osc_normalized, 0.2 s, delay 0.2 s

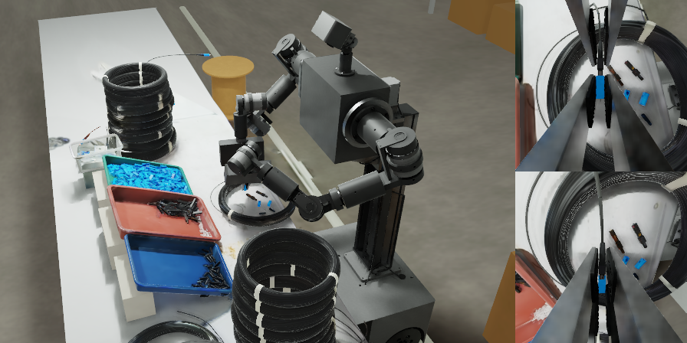R 310 -127 83, 1 11 -99, -99 16 0, 8. L 317 -83 88, -8 -53 -85, -99 16 -1, 8. Camera 830 1476 1274, -28 -78 -56, -94 34 0

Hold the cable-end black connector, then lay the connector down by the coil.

[0.000, 0.000, 0.000, 0.000, 0.000, 0.000, 1.00, -0.001, -0.019, 0.003, 0.003, 0.002, 0.001, 1.00]
